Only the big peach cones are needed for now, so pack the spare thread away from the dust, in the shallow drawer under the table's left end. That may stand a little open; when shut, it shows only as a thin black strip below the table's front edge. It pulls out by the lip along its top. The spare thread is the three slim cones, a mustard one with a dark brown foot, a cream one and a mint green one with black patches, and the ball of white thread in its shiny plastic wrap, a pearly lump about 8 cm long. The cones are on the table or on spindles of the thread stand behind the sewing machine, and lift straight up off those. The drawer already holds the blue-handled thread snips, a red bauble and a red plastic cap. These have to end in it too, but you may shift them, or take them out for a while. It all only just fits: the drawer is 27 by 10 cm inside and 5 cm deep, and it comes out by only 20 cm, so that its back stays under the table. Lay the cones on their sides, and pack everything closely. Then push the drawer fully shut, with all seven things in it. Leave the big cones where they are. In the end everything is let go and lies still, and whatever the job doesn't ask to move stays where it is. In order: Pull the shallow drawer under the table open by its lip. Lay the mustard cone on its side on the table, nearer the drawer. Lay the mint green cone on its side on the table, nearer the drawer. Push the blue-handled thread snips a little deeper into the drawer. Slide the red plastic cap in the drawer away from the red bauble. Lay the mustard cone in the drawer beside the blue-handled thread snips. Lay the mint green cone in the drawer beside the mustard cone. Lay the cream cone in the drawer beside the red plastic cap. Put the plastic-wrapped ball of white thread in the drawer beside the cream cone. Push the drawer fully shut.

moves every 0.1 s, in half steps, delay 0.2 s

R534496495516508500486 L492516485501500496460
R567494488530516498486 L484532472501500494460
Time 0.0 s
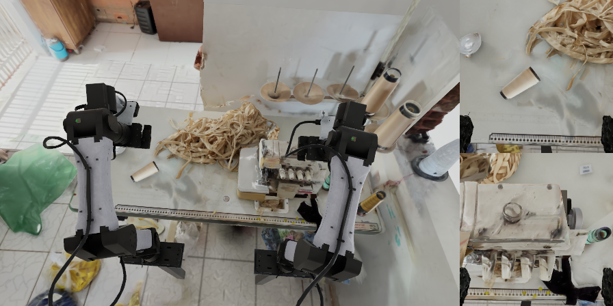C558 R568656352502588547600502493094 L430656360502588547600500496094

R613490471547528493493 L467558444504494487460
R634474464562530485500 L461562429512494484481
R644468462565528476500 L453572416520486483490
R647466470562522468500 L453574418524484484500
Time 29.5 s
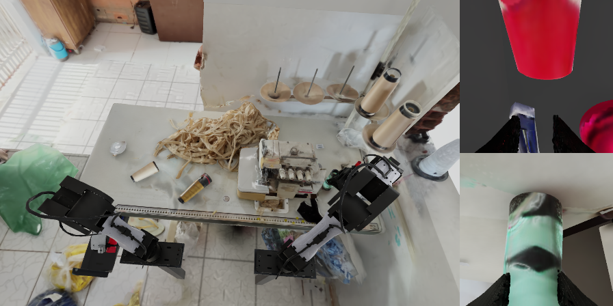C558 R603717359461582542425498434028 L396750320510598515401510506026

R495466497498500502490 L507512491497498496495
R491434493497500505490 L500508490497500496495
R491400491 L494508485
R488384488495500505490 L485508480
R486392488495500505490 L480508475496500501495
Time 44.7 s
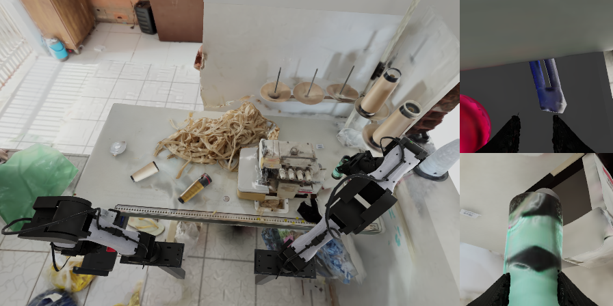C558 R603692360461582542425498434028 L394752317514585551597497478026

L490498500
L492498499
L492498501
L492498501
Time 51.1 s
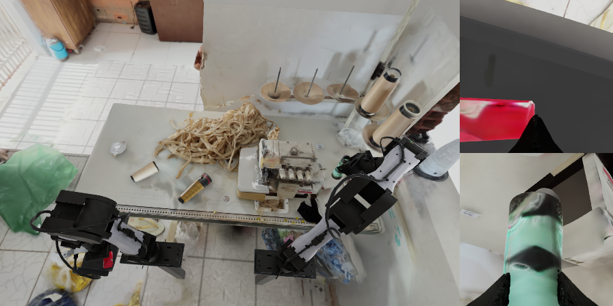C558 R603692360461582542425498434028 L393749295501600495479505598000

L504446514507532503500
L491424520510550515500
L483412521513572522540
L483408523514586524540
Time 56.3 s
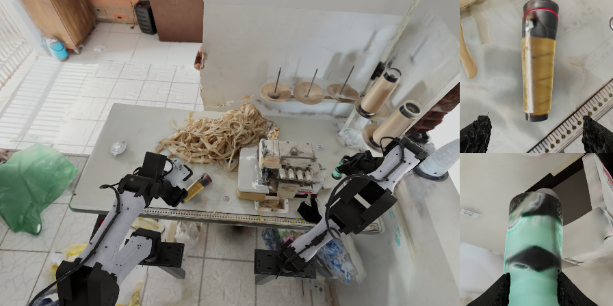C558 R603692360461582542425498434028 L460706341534588534572499431068

hold
hold
hold
hold
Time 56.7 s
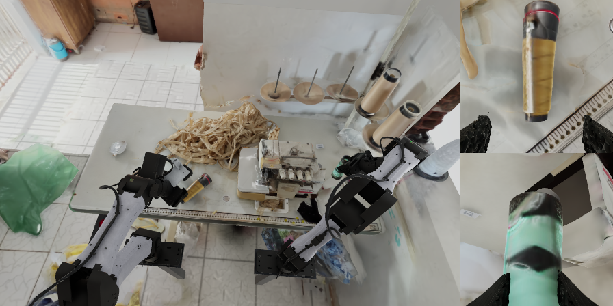C558 R603692360461582542425498434028 L460705341534588534573499432068

hold
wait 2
L511522519502502500500
L522544537506502499500
L529568548506504499500
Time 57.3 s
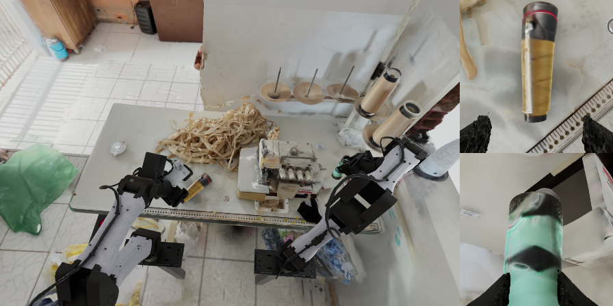C558 R603692360461582542425498434028 L461705341534587535573499431068

L529588546
L522580541502500502500
L520564539506498501500
L516554540508496501500
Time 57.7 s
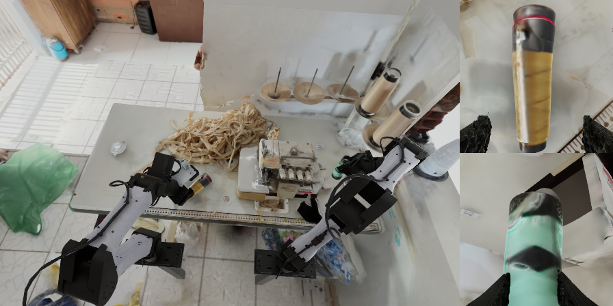C558 R603692360461582542425498434028 L466716345536588531570496429068

L513558532507496503500
L508560523505496503500
L506558515503496506500
L500544512503496504500
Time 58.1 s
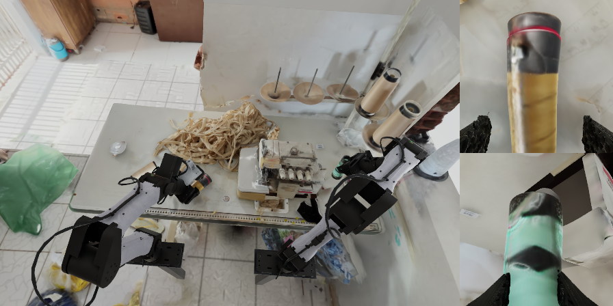C558 R603692360461582542425498434028 L469721349537587532569497428068

L495532509503496504500
L491522505503496504500
L490524500501496506500
L487526496499496506500
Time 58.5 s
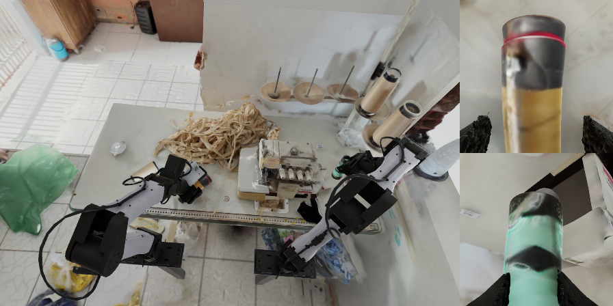C558 R603692360461582542425498434028 L471725351537587533569498428068

L487526496497496507500
L489522494497496505500
L492512499
L496504501
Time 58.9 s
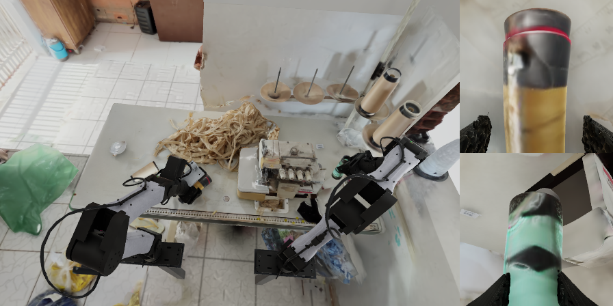C558 R603692360461582542425498434028 L470727351536587533570498429068

hold
hold
hold
hold
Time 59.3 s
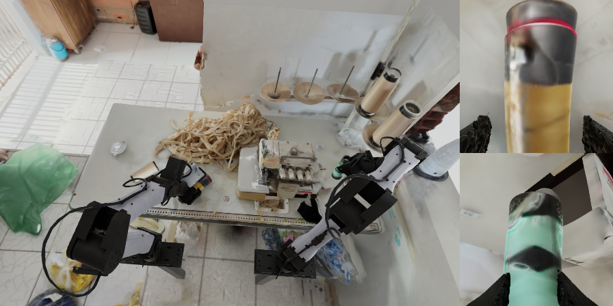C558 R603692360461582542425498434028 L470727351535588534571499429068

L500502498498500500460
L500502498498500500460
L500502498500500500460
L500500498500502500468
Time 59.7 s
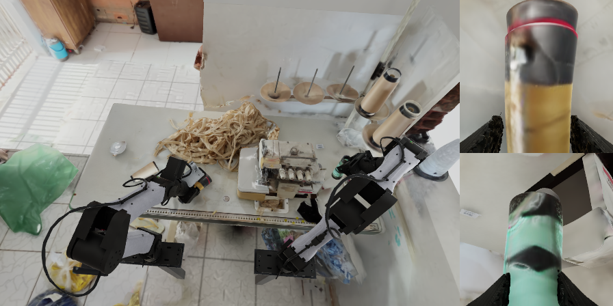C558 R603692360461582542425498434028 L470728351535588533571499430042

L500500498500502500468
L500498498500502500468
R503474495511494482490 L497466490496502503490
R505450493521486466490 L491434483493502505490
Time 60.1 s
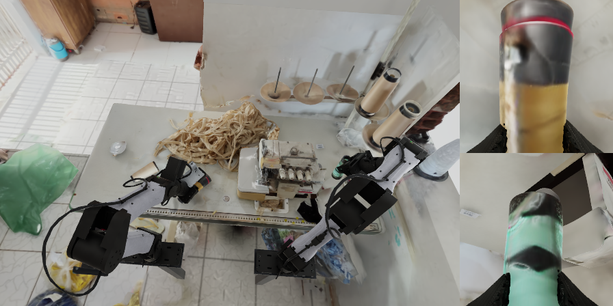C558 R603692360461582542425498434028 L470728351535588533571499430033

R506408485536478444490 L460404492499496508490
R509374476546474426490 L430386504508492511490
R510360472552470417490 L380416508513484518490
R514360470552470413490 L349452503514480524490
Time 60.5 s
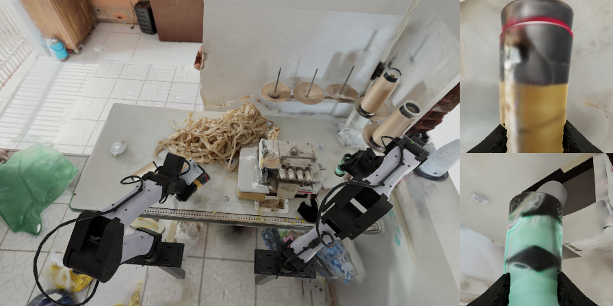C558 R603681359473582551432521430028 L466717352532587536573501432033

R500382476550464414490 L335478490510478529490
R483396482548458414490 L336484484511480533490
R444422492544446418490 L343490463507480533490
R417432498544438418490 L346492444503480536490
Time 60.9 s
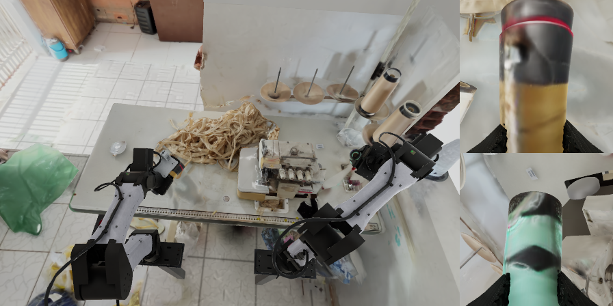C558 R601662353494574566455557431028 L442711354517587547584512447033

R389448504543430421490 L355496421499478536490
R372452511543424421490 L363496407495478537490
R369456516545422424490 L378496391492476538490
R373456515548422426490 L389496381487474536490
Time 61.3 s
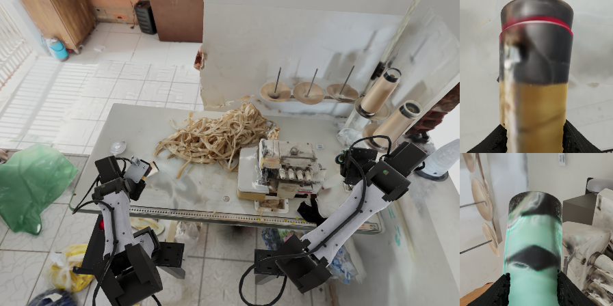C558 R582655349495562578504579438028 L412709345488585552590531470033

R377458514548422430490 L409496368483472537490
R379458514551422434490 L424496358479472536490
R376464513553420437490 L439508351475474524490
R374472511554418441490 L445522352472478512490
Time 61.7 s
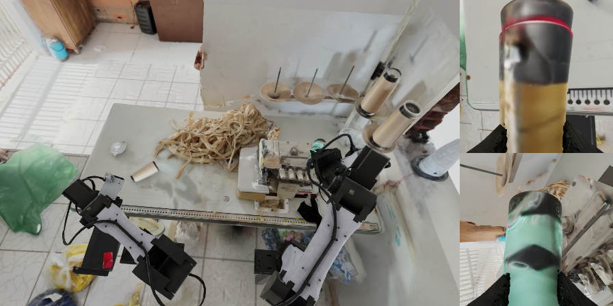C558 R562652348480552583544580460028 L394708327464582544589545488033

R370478509555416447490 L464550382476492485490
R368480510555414451490 L479572416482504462490
R364484508556414457490 L488580449491514451490
R360484509559414461490 L481562465495516454490
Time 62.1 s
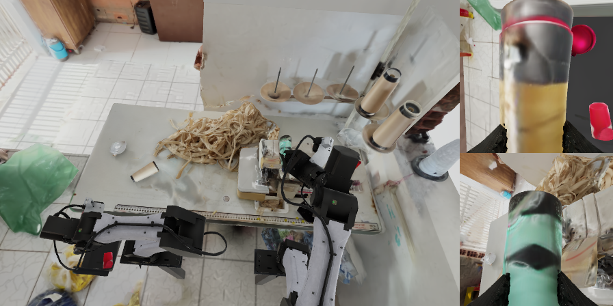C558 R540653347455546577571571500028 L385713301455587522589546502033

R356490508559412465490 L468534473497516468490
R352500512560412469490 L462522477498512476490
R355528518554416472490 L473506484500510488490
R357550517553418476490 L484496490499506496490
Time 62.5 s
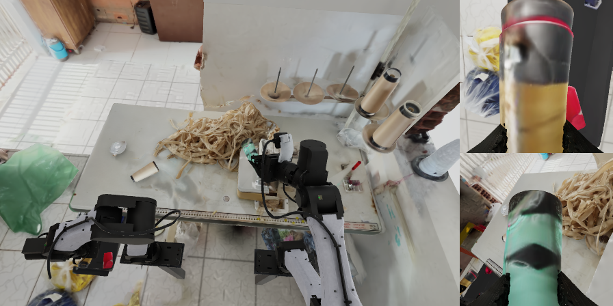C558 R514655344427543553568551552028 L384728294487597521599513497033

R365570518549424478490 L491486495
R373582517548426483490 L491484497
R375586517551430486490 L491484497
R377592518549432491490 L491484497
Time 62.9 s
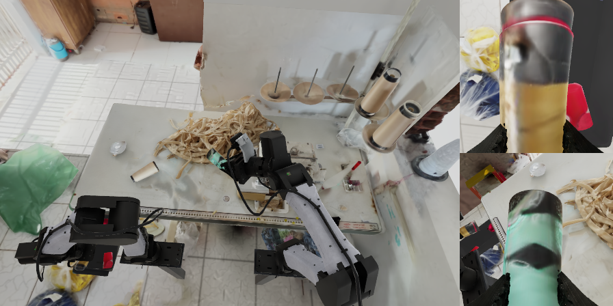C558 R495669345418550528550538578028 L383729294490597521599511496033

R375594517550432495490 L495488497
R375596517550434498490 L504492499
R375592517549436503490 L510498500
R372580523550438509490 L510498500
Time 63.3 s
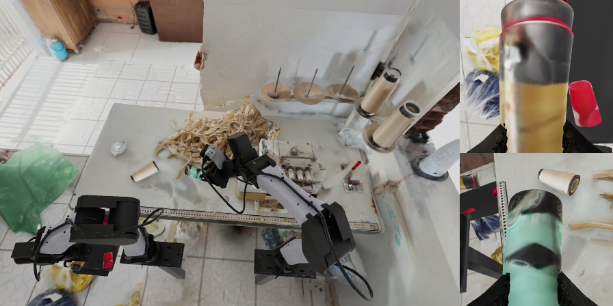C558 R478690346419558505523525594028 L380728293487597520599514494033

R395574526545452516490 L508498501
R421578524537466519490 L504498501
R452576517527478518490
R469576511521486517490
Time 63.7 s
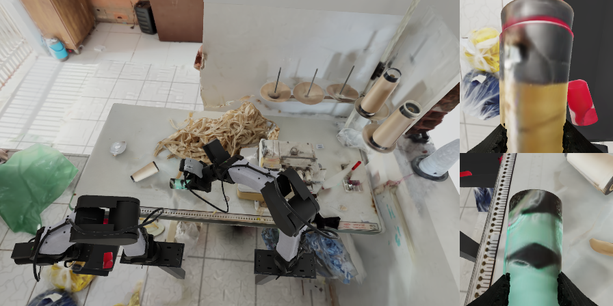C558 R463713347422562490496511599028 L381728293489597520599512494033

R480568499512490512490
R483556496510492511490
R482526499510492511490
R482508499510492513490
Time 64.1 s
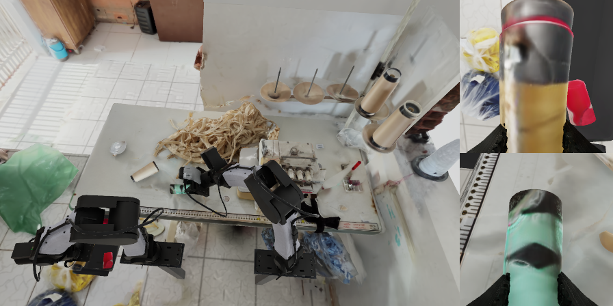C558 R462725348422562490494508599028 L382728293490597520599512494033

R483500496508492511490
R485502494505492509490
R489504492503492508490
R489504492503492508490
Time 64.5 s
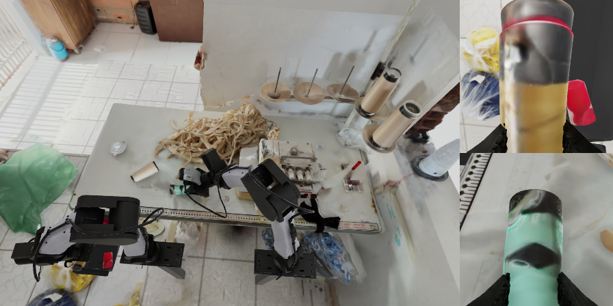C558 R461726349421561491493506600028 L382728293490597520599512494033

R491504491503494508490
R493502493503496506490
R495500497
R496498501
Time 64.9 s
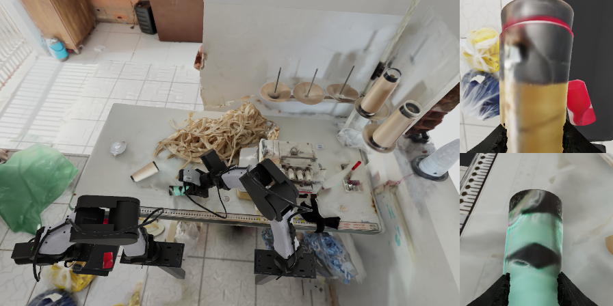C558 R460727347420559490490504599028 L382728293489597520599512494033

hold
hold
hold
hold
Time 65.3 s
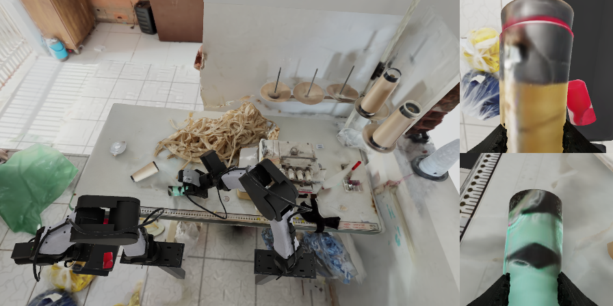C558 R459726348419558490490503599028 L382728293489597520599512494033

R502502500500500498522
R502502500500500498522
R502502500500500498519
hold
hold
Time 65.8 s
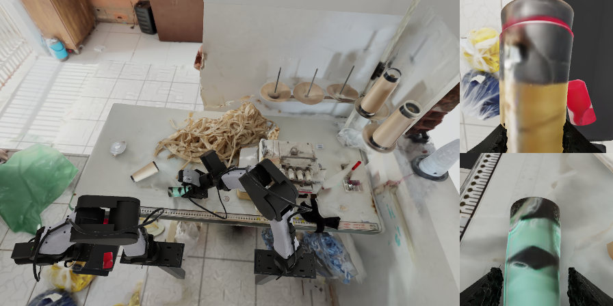C558 R459726348419558490490503599048 L382728293489597520599512494033

hold
R512480498495500497500 L496516499
R521458495493500495500 L492530499501500504490
R532424497493502495500 L492544499
R537382503 L498560500500498502490
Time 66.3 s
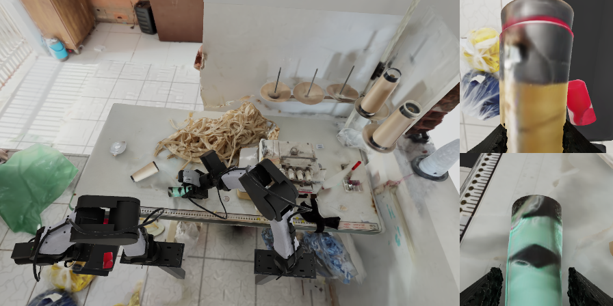C558 R460727347420559489489504599048 L381728293489597520599513494033

R552344512499514496540 L506570501
R573332513497524490540 L508572501
R601348501489544477527 L503566510506496497490
R626372493481562466507 L505564519508494499490
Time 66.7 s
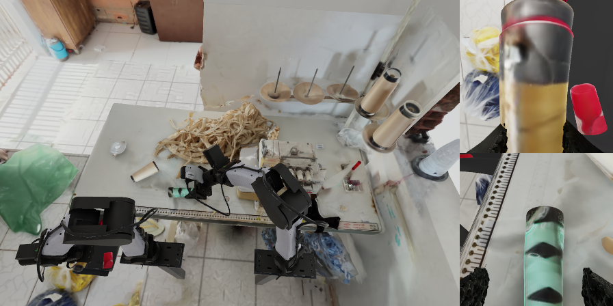C558 R465714346422561489491507599078 L380733293487597520599514494033

R641392485476576459500 L504554542516494500490
R647398484475582457500 L507546562524494500490
R651398485478586459500 L506542570534498499490
R655398483480590461500 L508544568542500498490
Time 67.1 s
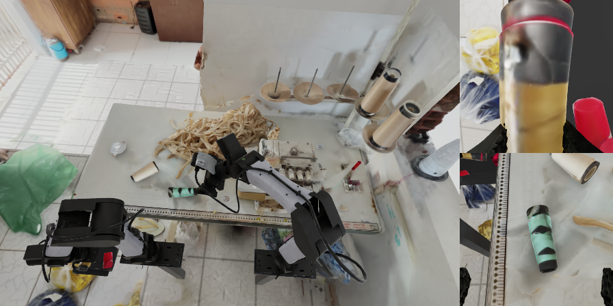C558 R479692344428569504515511598094 L380740295487597523599514497033

R661400480482592462500 L510540567540500496490
R664400475484594464500 L513536571534498497490
R664400473487594468500 L513524575524498498490
R664400471491594469500 L516520579518500499490
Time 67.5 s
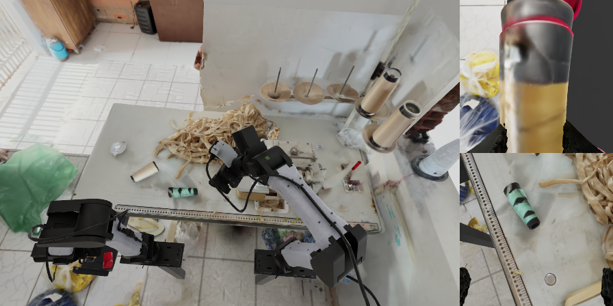C558 R500673342447581525556512582094 L380745305488592538599512500033

R646408474496582474500 L518520566516500498490
R626416477501572480500 L520522554514498496490
R594448482500552486500 L519522532511498494490
R567476486500536488500 L517518520509498495490
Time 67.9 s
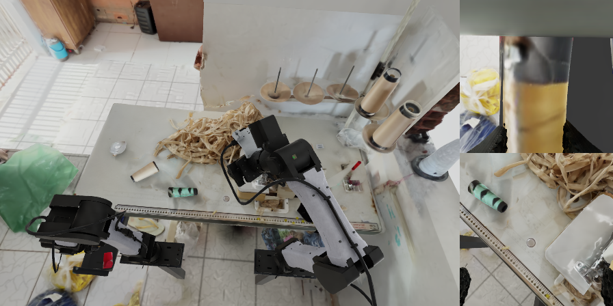C558 R514658341464585538580507560094 L380746314488590543599514498033

R547494491499524490500 L518516511507498495490
R538494494501518494500 L518516509508500497490
R532490497503516495500 L518516509506500497490
R530488499505514495500 L518516509506502497490
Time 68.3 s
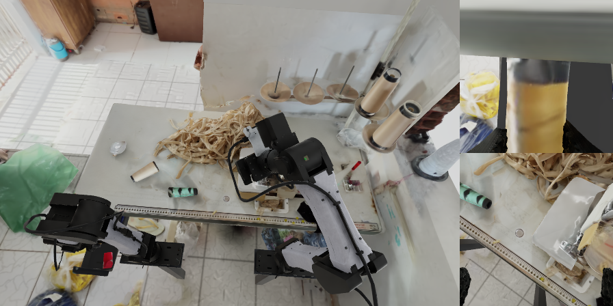C558 R521655339472587540587505549094 L381746316488589544599513500033

R524488498506512497500 L515512508506502497490
R516486498506508499500 L511508506
R510486497506504501500 L507504505
R506490497 L502502502
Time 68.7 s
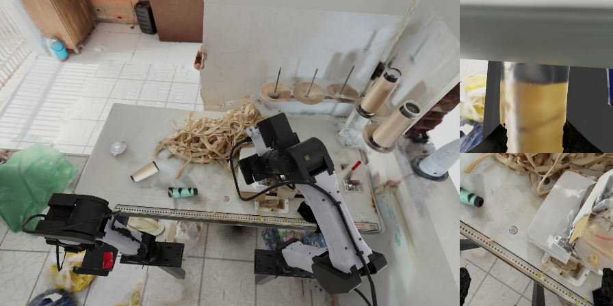C558 R523655339477588542589503545094 L382748317489588546599512500033

R502496498
hold
R496502503
R496502503
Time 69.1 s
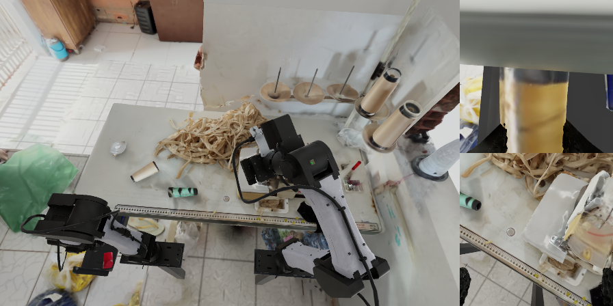C558 R525653338477587544590502543094 L382748317489588547599512500033

R496502503
R496502503
R496502503
R496502503
R496502503
R496502503
R496502503 L500500500498500500514
R498502502 L500498500498500500509
R498502502 L500500500498500500508
L498500498
hold
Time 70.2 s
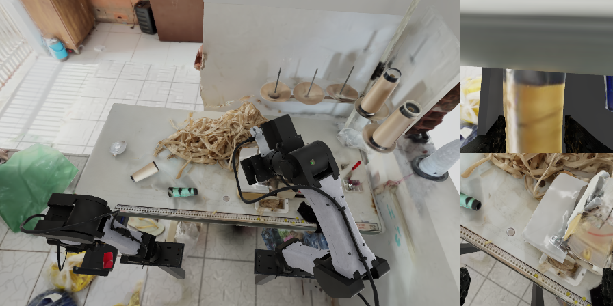C558 R525653339477587544590502543094 L383748318489588547599512500042

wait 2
L505482493500500498500
L510466488499500496500
L514450484
L511438482499500496500
L513418478
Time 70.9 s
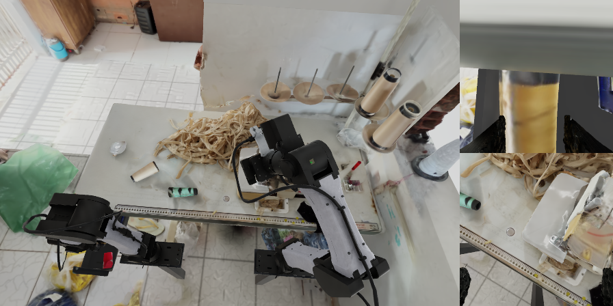C558 R525653339477587544590502543094 L384747317490588547599511500042

L520402475501502492500
L525370488501516504527
L529350506502528516526
L551352541502550524515
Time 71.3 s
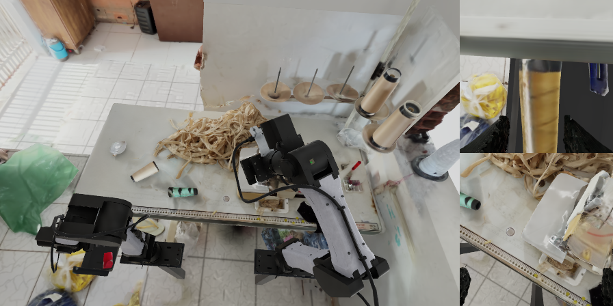C558 R525653339477587544590502544094 L382732314487588546599515499053

L567364569502568526500
L600412588499584504500
L619450589496588486500
L632478581490590473500
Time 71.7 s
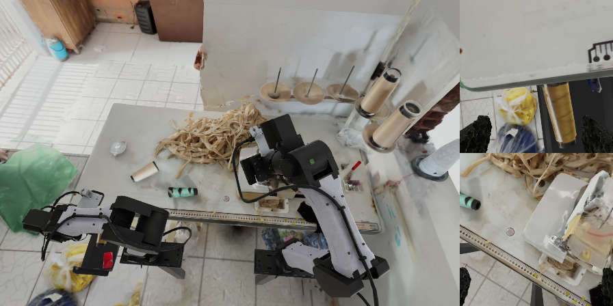C558 R525653339477587544590501544094 L387709324486585550590532470068

L636488573487590468500
L638488556485588468500
L640484544483588468500
L644482529481586468500
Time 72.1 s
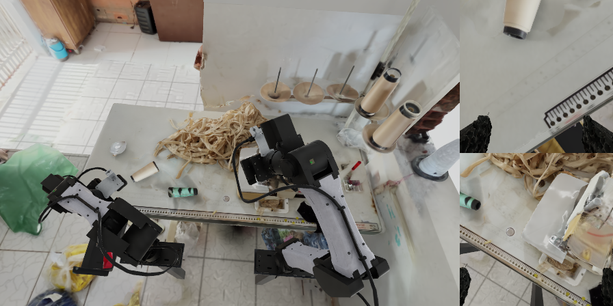C558 R525653339477587544590502543094 L404708337516588544570521432068

L644482519479584469500
L627484509480572473500
L606484504482560476500
L564484494487534484500
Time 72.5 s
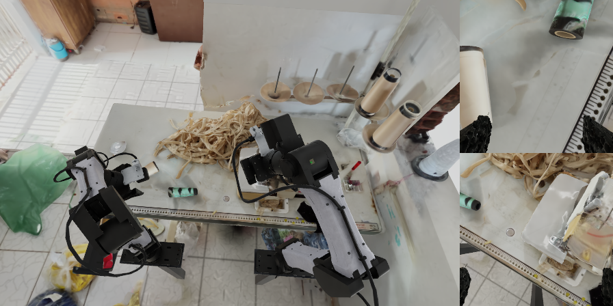C558 R525653339477587544590502544094 L426708346543588521531507405068

L535482489490516487500
L516482483493504491500
L512484486495502491500
L510484488495502491500
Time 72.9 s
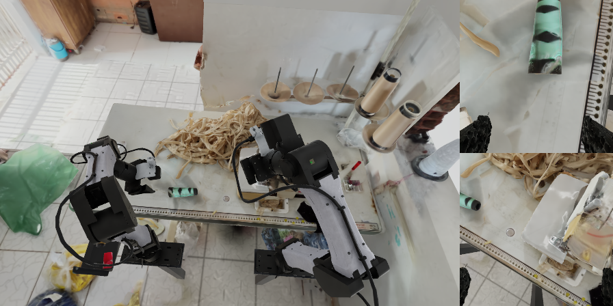C558 R525653339477587544590502544094 L435708348550586507512501401068

L510486488495502491500
L508488489495500493500
L507492491495500495500
L503496493
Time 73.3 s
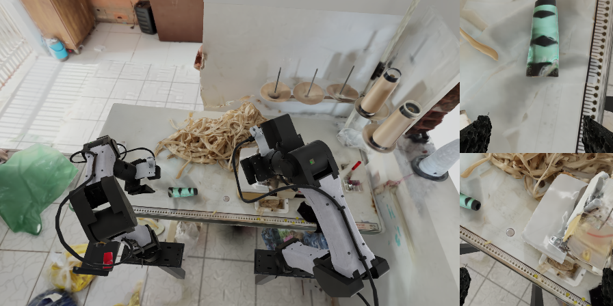C558 R525653339477587544590502544094 L436707347552585506511500401068

hold
hold
hold
hold
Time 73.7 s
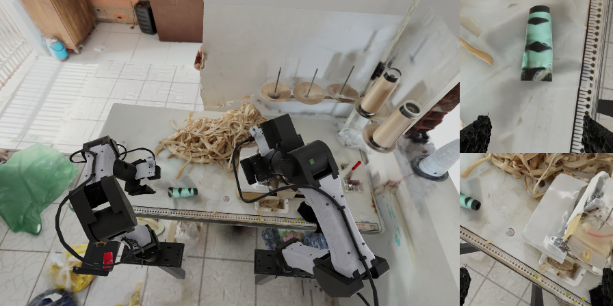C558 R525653339477587544590502544094 L437706346554584504510498401068

hold
L518532511502500502500
L536562521505502503500
L550586521504502501500
L554596522504502501500
L544586526507498503500
L538578527509496503500
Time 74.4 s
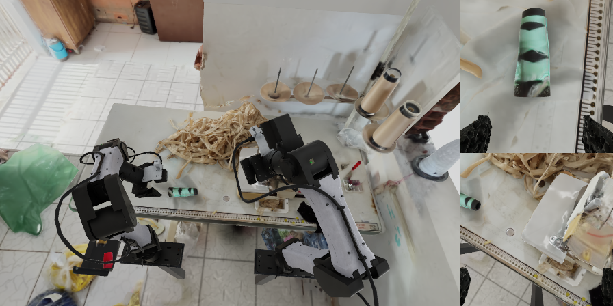C558 R525653339477587544590502544094 L444715345555584500506496400068

L534566521509494503500
L530560514506494501500
L520542513507496503500
L512526514506496501500
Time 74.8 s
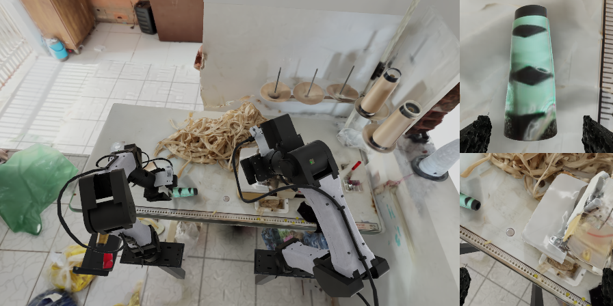C558 R525653339477587544590502544094 L450724346554584499506495400068

L506516513508496501500
L505514509506496501500
L505514505
L507514503
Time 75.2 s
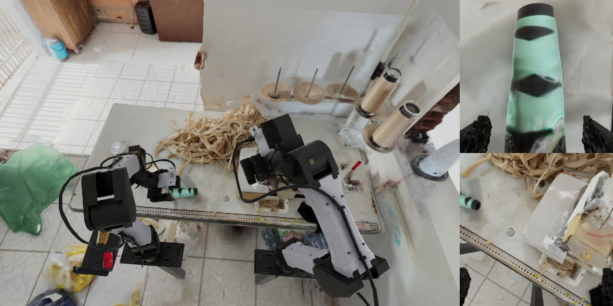C558 R525653339477587544590502544094 L450726347554584501506497400068

L505510503
L503506506
L501502506
hold
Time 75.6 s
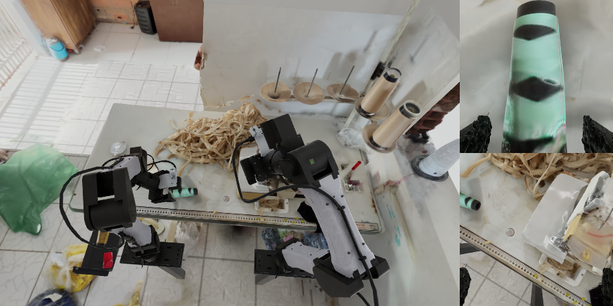C558 R525653339477587544590502544094 L451728347554584502507498400068

hold
hold
hold
L500498498500500500460
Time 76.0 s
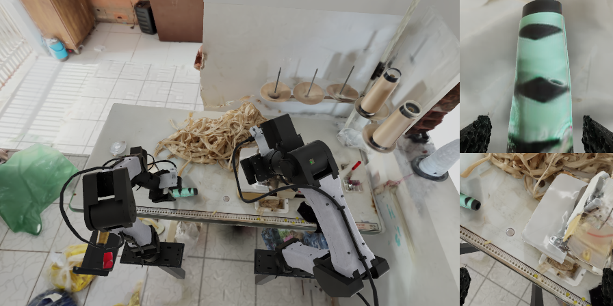C558 R525653339477587544590502544094 L451728348553584503508499400068

L500498498500500500460
L500498498500500500460
L500498498500500500468
L500498500500500500469
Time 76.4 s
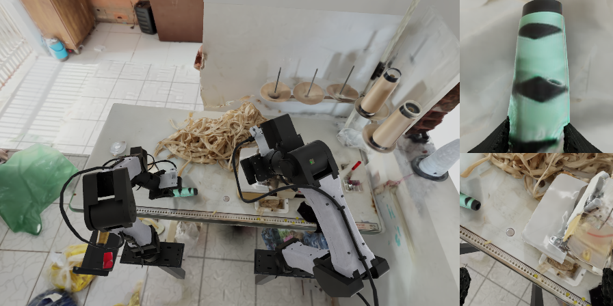C558 R525653339477587544590502544094 L451728348553584503508498400032

L500498500500500500469
L501460492496500501490
L500424486494500499490
L469396484500486502490
